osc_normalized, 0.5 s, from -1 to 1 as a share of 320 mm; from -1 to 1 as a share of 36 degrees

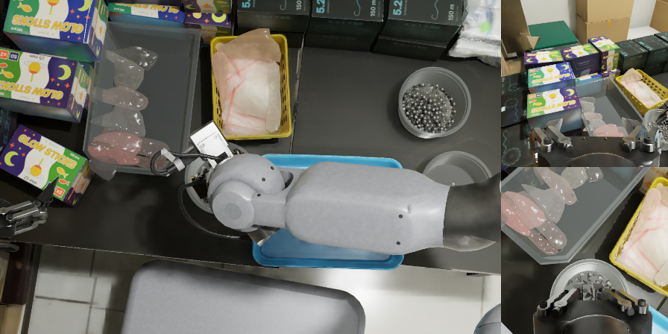R 364 96 66, 23 24 -94, 71 -70 -1, 13. L 292 328 269, 77 -21 -60, -27 -96 -1, 88. Camera 157 -4 1268, 18 3 -98, 17 -98 0

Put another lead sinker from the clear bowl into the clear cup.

[0.015, 0.013, -0.055, 0.000, 0.004, -0.005, 0.71, 0.000, 0.000, 0.000, 0.000, 0.000, 0.000, -1.00]
